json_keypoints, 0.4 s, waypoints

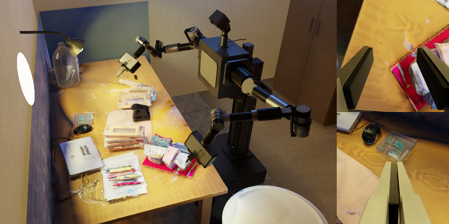R 672 -340 272, 79 23 -57, 35 -93 10, 0. L 519 585 224, 29 -27 -92, 33 -87 36, 34. Base. Head 0 41. Camera 995 1613 1300, -28 -78 -56, -94 33 0
{"right": {"points": [577.1, -367.8, 340.5, 668.3, -331.0, 271.0, 675.2, -349.6, 273.1]}, "left": {"points": [484.0, 617.6, 333.9, 527.9, 561.5, 233.6, 510.1, 609.0, 214.0]}, "base": [0.0, 0.0, 0.000], "head": [-0.001, 0.717]}

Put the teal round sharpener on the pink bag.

{"right": {"points": [577.4, -367.6, 340.5, 668.4, -330.7, 270.8, 675.3, -349.4, 272.8]}, "left": {"points": [483.9, 617.6, 334.0, 527.9, 561.7, 233.6, 510.2, 608.8, 214.1]}, "base": [18.4, -7.7, 0.003]}
